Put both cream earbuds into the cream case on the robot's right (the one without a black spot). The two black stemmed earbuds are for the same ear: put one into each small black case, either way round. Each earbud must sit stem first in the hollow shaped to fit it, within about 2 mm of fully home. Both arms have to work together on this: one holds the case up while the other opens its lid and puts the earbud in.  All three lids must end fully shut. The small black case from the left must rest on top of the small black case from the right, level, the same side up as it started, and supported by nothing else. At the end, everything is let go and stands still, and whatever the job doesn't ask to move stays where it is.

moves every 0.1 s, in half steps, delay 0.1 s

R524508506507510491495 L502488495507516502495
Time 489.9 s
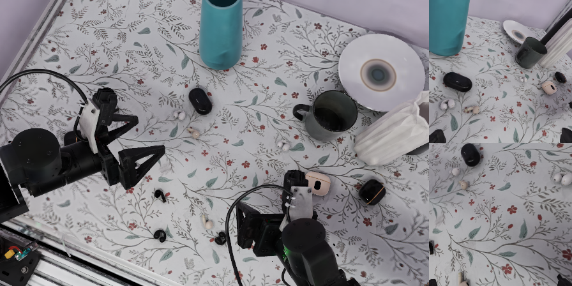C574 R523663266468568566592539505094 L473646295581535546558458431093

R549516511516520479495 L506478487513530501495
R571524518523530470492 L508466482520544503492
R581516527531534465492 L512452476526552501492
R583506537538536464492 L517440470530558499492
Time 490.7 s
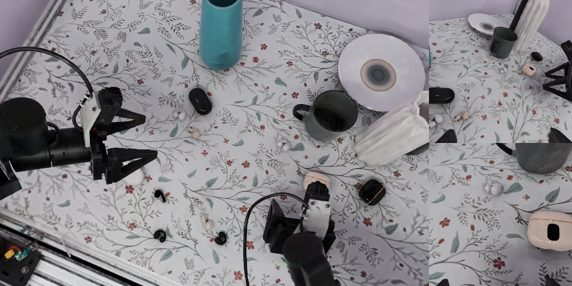C574 R541674268502562579598514486074 L475639292592534520531470410073

R584490535540538464500 L514450463526562501493
R566482528534530472500 L509466469520550501500
R545472523528522483500 L505470468520550501500
R527464520522514491500 L505466468522552500500
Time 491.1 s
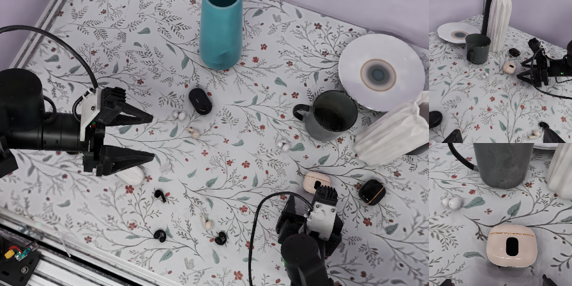C574 R550678270522550584597500475070 L477633288594533501508481402065

R516468515518510495500 L506458470523554500500
R514478510511508496500 L504458471522550500500
R514484508509508496500 L499468470517546500500
R513488506507508497500 L495480474511534500500
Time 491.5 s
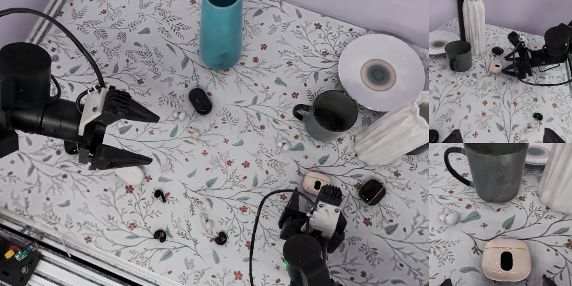C574 R551675272525545586596501472070 L479628286593535485487491401065

R512492504506506498500 L494484479509530501500
R509496501 L494482479509530501500
R504498500 L497474482510532498500
L497472482510532498500
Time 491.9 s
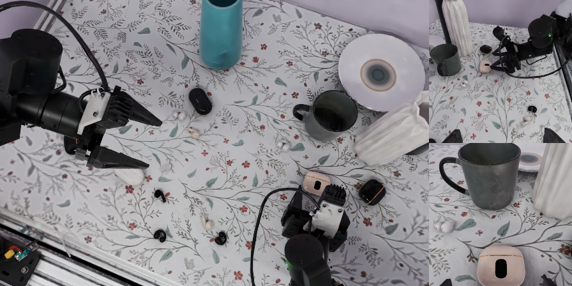C574 R553673273528542587595500469070 L479627284589537475474496403065

L495478481506526498500
L494484483502520499500
L492486486499514498500
L494486489499510496500
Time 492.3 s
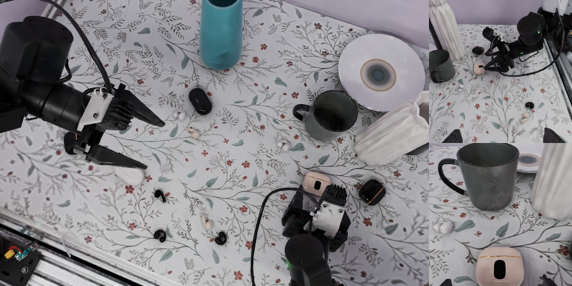C574 R553673273528542587595500469070 L479625283586540468465500406065

L495484491498508494500
L497482493498506494500
L498484494498506494500
L499486496
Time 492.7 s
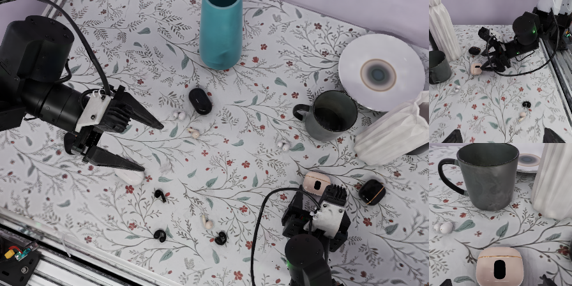C574 R553673273528542587595500469070 L478625282586539466463500407065

L499492498
hold
hold
hold
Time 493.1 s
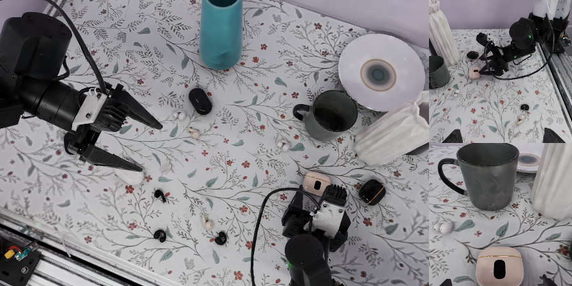C574 R553673273528542587595500469070 L478623282586537464461500408065

hold
R504516511
R509532524
R512542536
R512536549
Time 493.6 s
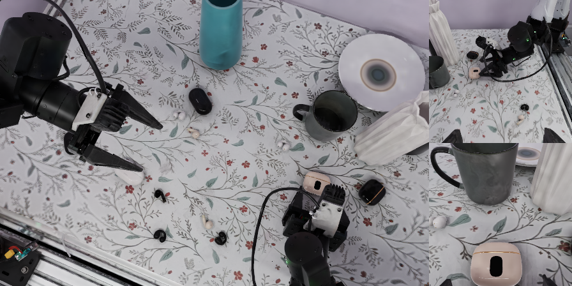C574 R554678273529544585595498469070 L478623282586537464461500408065

R499508548510498505500
R489486545515498507500
R487490528510496505500
R490492523508496503500
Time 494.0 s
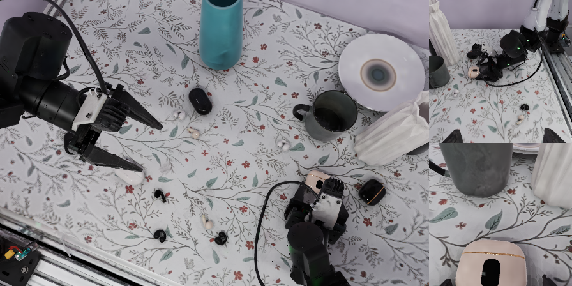C574 R556684276530544584595498468070 L478623282586537464461500408065

R491492521507496502500
R492492518505498502500
R494492517
R493492515
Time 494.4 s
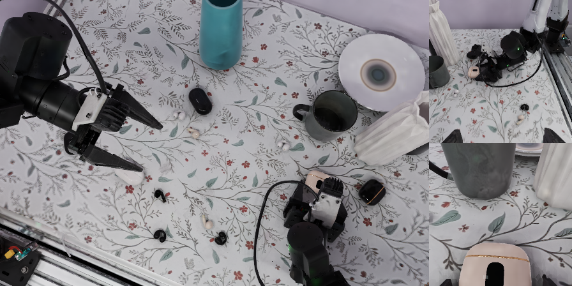C574 R556684277529543585595499468070 L478623282586537464461500408065

R493492515503498501495
R495492515503498501495
R494492513503498501492
R497492510503498501492
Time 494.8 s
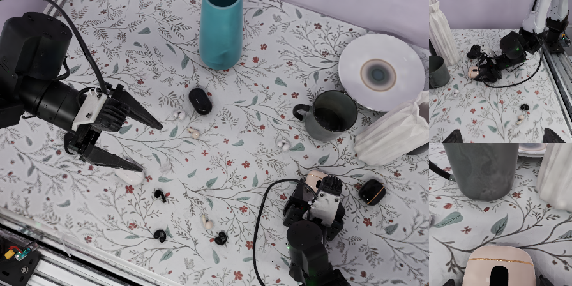C574 R555684278529543586595499469065 L478623282586537464461500408065

R498494505503500501492
R499496503500500500492
R499496503500500500492
R501498502500500500492
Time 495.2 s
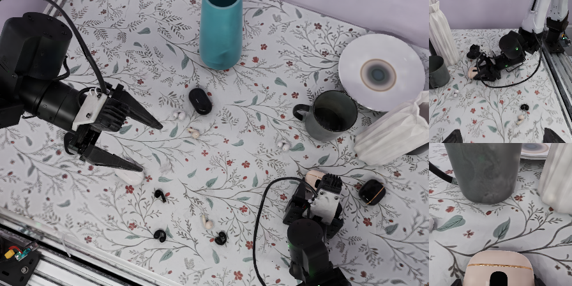C574 R555683279528542586595500469054 L478623282586537464461500408065

R500498500500500500492
R500498500502500499495
R500498500503500501495
R500468500503500501506
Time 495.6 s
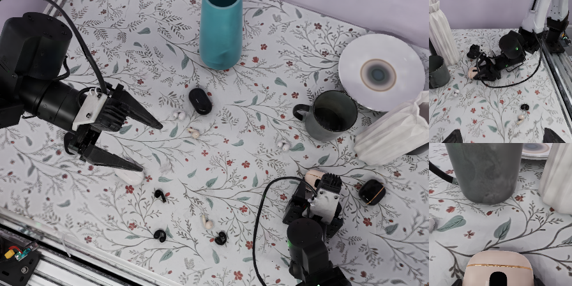C574 R555683279528543586595499469054 L478623282586537464462500408065

R500438500
R500434500
R485414501505490502500
R470412501504478500500
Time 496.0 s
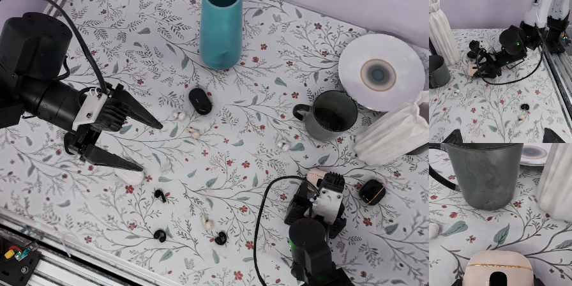C574 R555676279527542587595500470054 L478623282586537464462500408065

R464424496500472500500
R451426495502462499500
R440434493502454499500
R429440493502448499500
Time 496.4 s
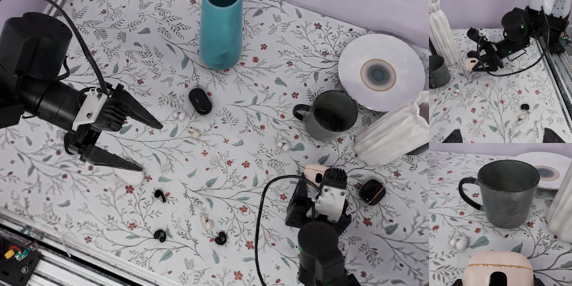C574 R549666279514541590599501485054 L478623282586537464462500408065

R424440490502444499500
R421438489502442499500
R419434490503440501500
R418426493505440502500
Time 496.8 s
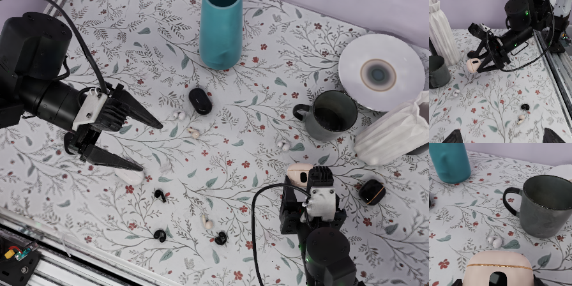C574 R539660278491542590599500510054 L478623282586537464462500408065

R418424493507440502500
R419424490507440502500
R418424488507440502500
R420424486505438502500
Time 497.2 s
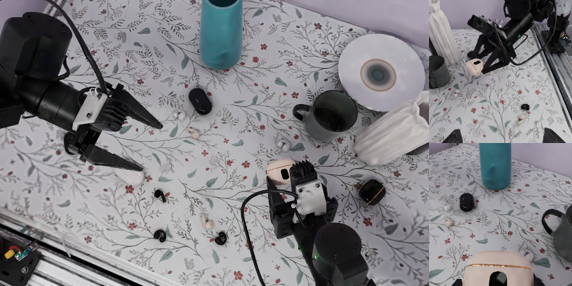C574 R530652278470541586595501532054 L478623282586537464462500408065

R419422484506438504500
R419422479506438504500
R421424477508438503500
R420428475505438502500
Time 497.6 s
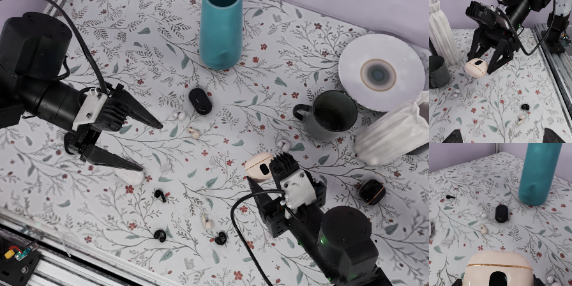C574 R520643279448539576583501556054 L478623282586537464462500408065

R422432474504438500500
R422442474503436501500
R424456473500436500500
R425464471497436499500
